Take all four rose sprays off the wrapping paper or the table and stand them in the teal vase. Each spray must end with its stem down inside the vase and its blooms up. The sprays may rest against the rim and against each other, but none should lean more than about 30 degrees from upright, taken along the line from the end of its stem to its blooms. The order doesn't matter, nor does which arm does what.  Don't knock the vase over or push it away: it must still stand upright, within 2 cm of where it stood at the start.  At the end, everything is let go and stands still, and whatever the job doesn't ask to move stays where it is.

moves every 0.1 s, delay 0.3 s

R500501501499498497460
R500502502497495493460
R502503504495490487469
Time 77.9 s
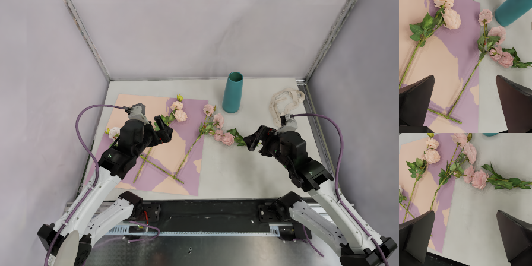C559 R548683353469542585587549507088 L458680363527546585591459493088

R504501506494485481500
R509492510495481477500
R511488511495477475500
R515490512495474473500
R518492513495472473500
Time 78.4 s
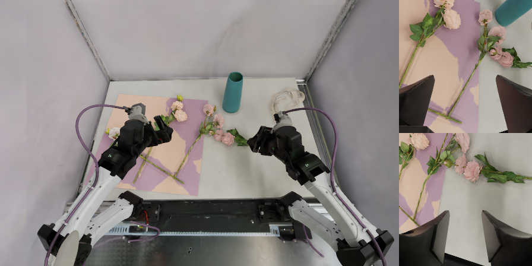C559 R548688354469554578592539510047 L458680363527546585591459493088

R520499514494471473500
R522503515494470473500
R521509517493468474500
R520512518493467475500
R517517520493466477500
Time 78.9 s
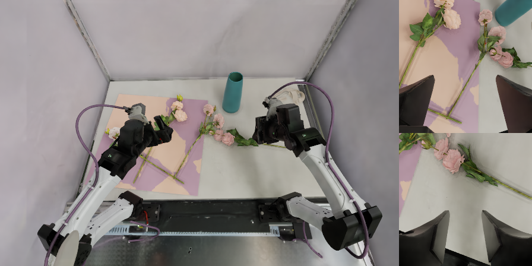C559 R554688361470573562594513531047 L458680363527546585591459493088

R515521520493465479500
R512525520493464481500
R510528521492464483500
R507532520492464486500
R505535519491464488500
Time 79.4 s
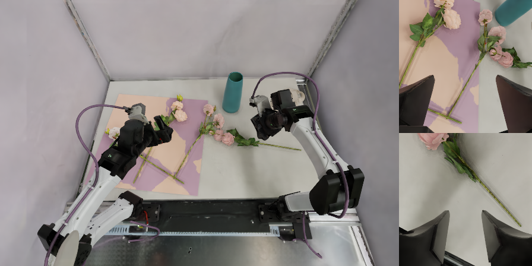C559 R560699369474588539578495562047 L458680363527546585591459493088

R503536516491465491500
R501535514491466493500
R499528510493471495500
R497521508495475497500
R496507505498483499500
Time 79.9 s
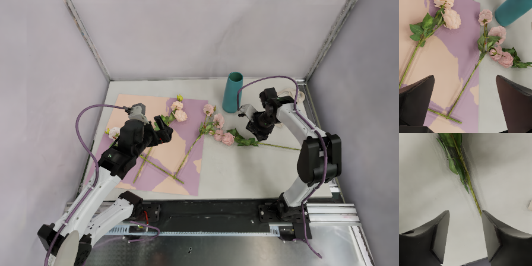C559 R562716375479597514547497588047 L458680363527546585591459493088

R497498505500489501500
R497492504501493501500
R497491504501495501500
R497491503501497502500
R497491503
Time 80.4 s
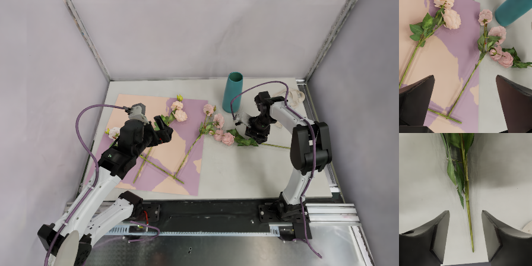C559 R563725376481598503527502596047 L458680363527546585591459493088

R497493502
R497496499
R498498497
R500499497
hold
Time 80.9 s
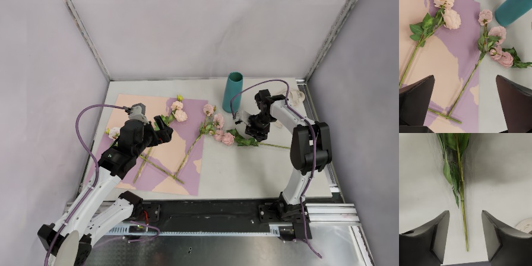C559 R562723378480598505524500597047 L458680363527546585591459493088

hold
hold
hold
R499506501
R498512501
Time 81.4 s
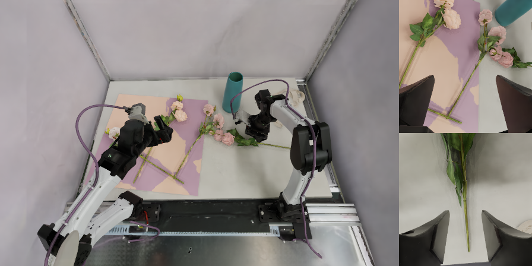C559 R562723377479598504523501597047 L458680363527546585591459493088

R497523501
R496534499
R496540497
R495542497
R495535499
R496528499
R497520498
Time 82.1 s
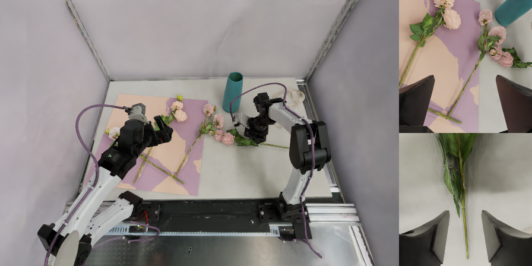C559 R562729378479598504522501597047 L458680363527546585591459493088

R499516496
R500514494497502499500
R500514493497501499500
R500513492496501499500
R500513492496502499500
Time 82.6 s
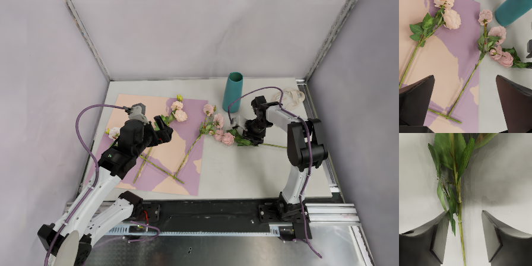C559 R561734379478597506522499598047 L458680363527546585591459493088

R500511492497501499500
R500508494
R500503498
hold
R501499502
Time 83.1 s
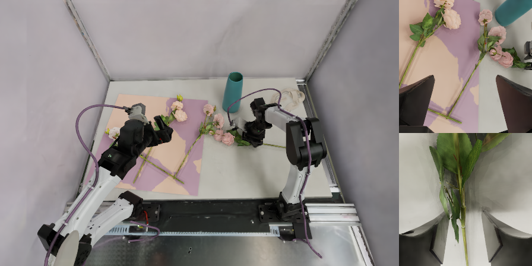C559 R560737377479598503523502597047 L458680363527546585591459493088

R501499502
R501499502501500500460 L500500500500500500460
R501499502501500500460 L500500500500500500460
R501499501500500499466 L500500500500500500469
R501499500500500499495
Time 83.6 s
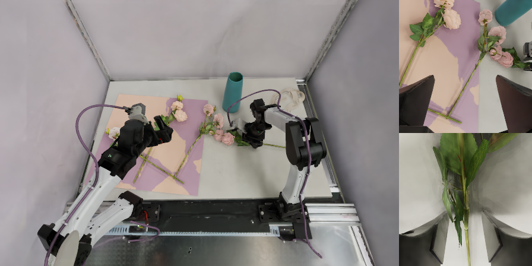C559 R560738377479598503523502597041 L458680363527546585591459493083

hold
hold
hold
hold
hold
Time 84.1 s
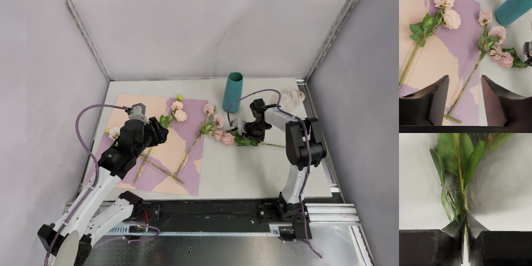C559 R560738377479598504523502597003 L458680363527546585591459493047

hold
R501495500
R500491500
R499479501502500500498
R498467502503501501498
R494450504509503504498
R490434508516506507498
R486424512524510510498
R482422514528513513498
R482431517529517516498
R483442520529519519498
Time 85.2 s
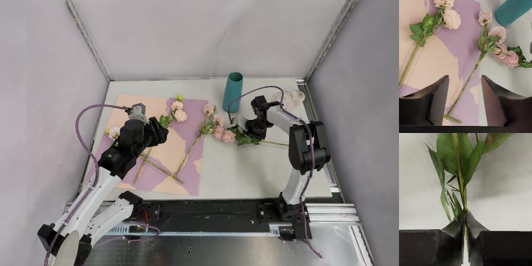C559 R560728377479597509525497597003 L458680363527546585591459493047

R485451525528522521498
R486452532528523522498
R486448540529523524498
R487445545530524526498
R490441548531524527498 L496504499497497500500
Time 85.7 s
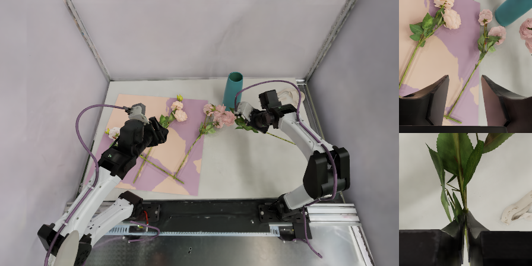C559 R555706381470585543545473585003 L458680363527546585591459493047

R492438549531523528498 L493507497494494500500
R494431550531522530498 L486514493489487499500
R495425549532521531498 L480518490485480498500
R497419547533519532498 L474519486483473496500
R499415545533518531498 L470518483482468495500
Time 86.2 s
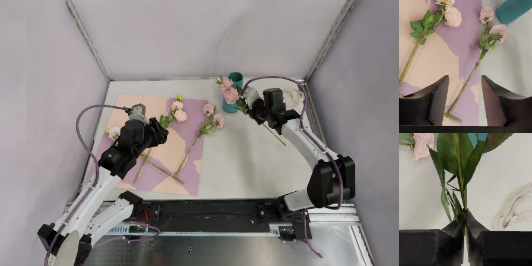C559 R552694393468563571572468561003 L457682363526549584591459496047

R501409542533515531498 L470519484482466495500
R503404541533514531498 L469522486482464497500
R504396538533512530498 L468529492481464500500
R507387535534510529498 L466533497480465503500
R509381526534508527498 L463537503480467506500
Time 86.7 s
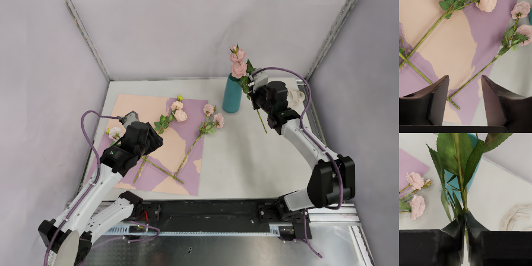C559 R550676407470532590590479538003 L450691358505567574585459531047

R510378518534506525498 L460538506479468508500
R510382509532505521498 L460537507480472509500
R510388503530503518498 L462535506480476510500
R510404498526503514498 L468526504484482509500
R510419495522502512498 L472519503488486508500
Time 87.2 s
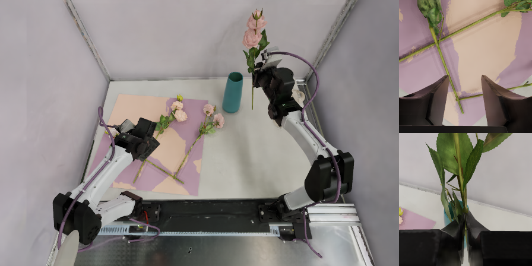C559 R549648417474498596596496526003 L440708357478585547568479570047

R511442495517502508498 L480506502494491506500
R510458497513502506498 L485498502498494505500
R510468498510502505498 L489493502500497505500
R510471498510502504498 L491492502501497505500
R510469497510502504498 L490492502501497505500
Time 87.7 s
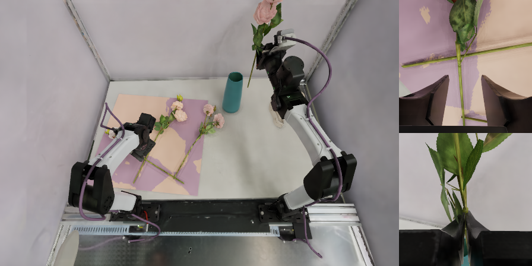C559 R549625417476477594597503525003 L432721358466591524554499584047

R510468497510502504498 L490492502501497505500
R510470497510502504498 L492493501500498504500
R507477497508502503498 L493496499499499503500
R503488498505501501498 L496499498
R500497499 L498501497
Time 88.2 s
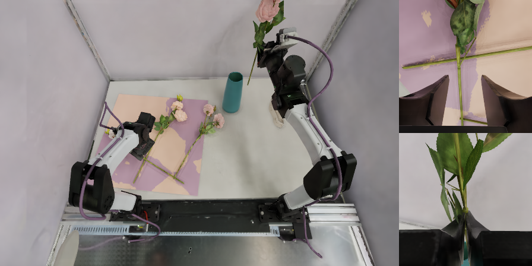C559 R550622417477474594597504525003 L430719359464590525553498585047

hold
R499502500
R499503500
R499503500
R499504500
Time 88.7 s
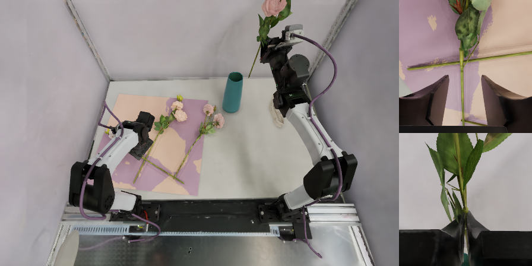C559 R551616417479467592597504524003 L429719359461589523552500585047

R499503500
R499503500
R499503500
R500503500
R499503500
R499503500
R500502500
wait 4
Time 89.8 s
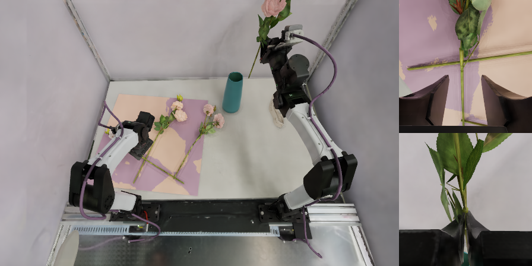C559 R551617417479468592597504524003 L429719359461589523552500585047

R495499504500499500498 L500503500
R489499509501498501498 L499505500
R480500519501496501498 L499507500
R473502528501495501498 L498509500
R470507531501495501498 L498511501
R469511529501495501498 L498512501
R476515523500496501498 L497513502
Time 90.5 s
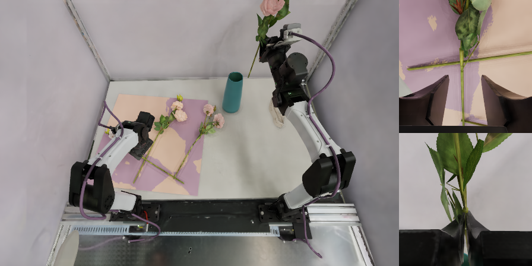C559 R550618420479469592597504524003 L429719359461589523552500585047

R483515520499497501498 L497514502
R487518518498498501498 L497515503
R488521518497498500498 L497516503
R488528518495499500498 L497516504
R487535518494499500498 L497516503
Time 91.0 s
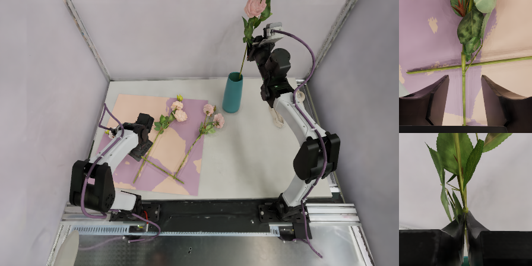C559 R543628431475475593596504527003 L428722359461589522552501586047

R488540516493499499498 L498515504
R488544514493499499498 L499514504
R490549512492499499498 L499513504
R491556511491499498498 L499513503
R491560510491499498498 L498513502
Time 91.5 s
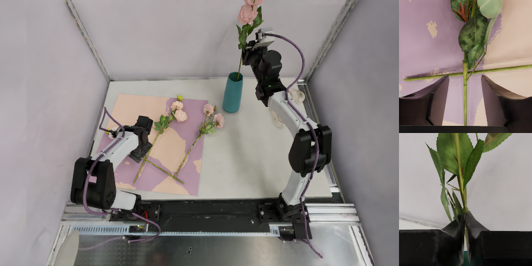C559 R540640438474483595596505527003 L426727359460589522552502586047

R491560509491499498498 L499513502
R492555507493499499498 L499511502
R492550505494499499498 L500510503
R492543503496499500498 L500509502
R493539502497499500498 L500508502
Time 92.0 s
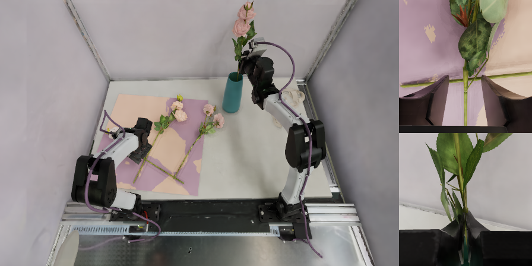C559 R539659441474496596596505526003 L425730359460589522552502586047

R493532501 L500508501
R493526500 L500508501
R493517499 L501507500
R493510499 L501507500
R493506499 L501505500
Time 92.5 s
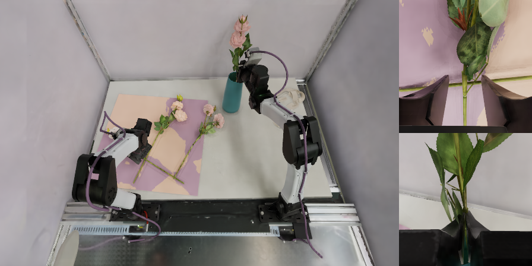C559 R539673443474503596596505526003 L425732360460589523552501586047

R493506499 L501505500
R494507499 L501505500
R494508499 L501505499
R494508499 L501504499
R496507500 L501502500
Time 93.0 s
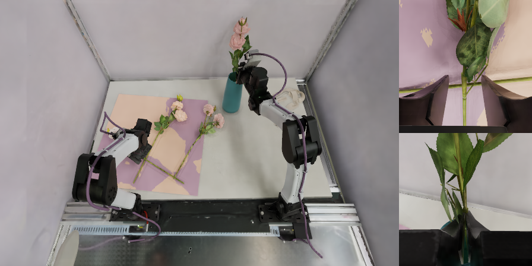C559 R539674443474502596596505526003 L424732360461589523552501585047

R499504500
hold
R502498500
R502498500
R502498500
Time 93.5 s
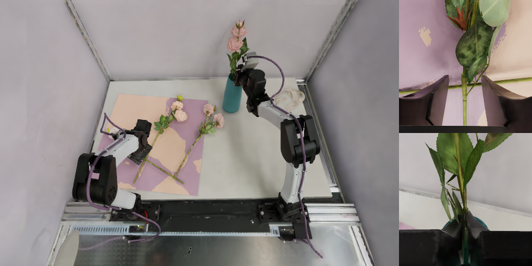C559 R537677442472502596596505527003 L425733360462589523552500585047

hold
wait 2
R501499500499500500538 L500500500500500500460
R500499500499500500538 L500500500500500500460
R500499500499500500532 L500500500500500500465
L500500500500500500494
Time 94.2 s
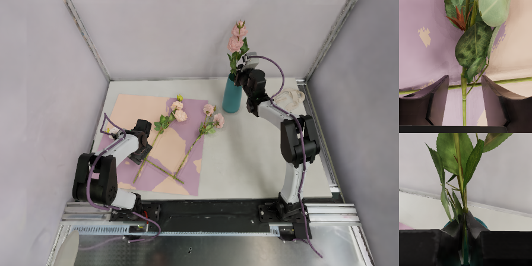C559 R537677442473502596596505527005 L425733360462589523552500585041

hold
hold
hold
R500497500
R501495497 L500497500
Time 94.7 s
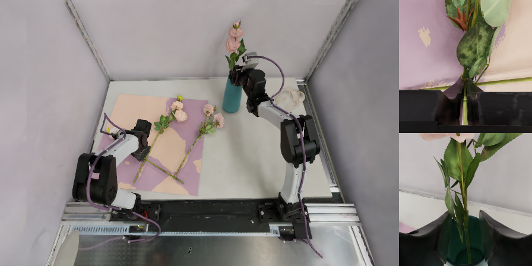C559 R537677442473502596596506527040 L425733360462589523552500585003

R502492493 L500494500
R505489482 L500483502501500500498
R509486470 L501472503502501500498
R513485455502495499500 L505455511507506500498
R516483449502492498500 L508442518513510499498
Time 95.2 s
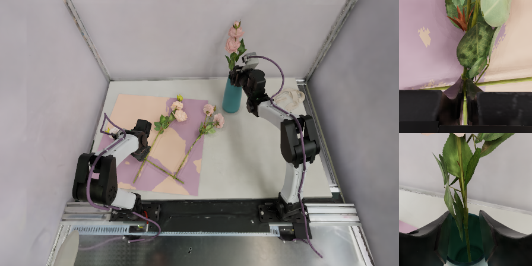C559 R537678442473504596596506527040 L425733360462589523552500585003

R514486453503483497500 L514436527519516499498
R517490461503477496500 L519436532523521499498
R524496467502474495500 L525442539525525500498
R528503467501472495500 L530445546528528500498
R530502459501477495500 L534444556531528500498
